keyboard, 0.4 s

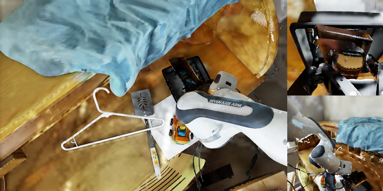R 189 885 248, -25 84 48, -90 -3 -43, 54. Camera 968, 0 97 23, 100 0 0

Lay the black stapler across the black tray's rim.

> f8 w1 x37
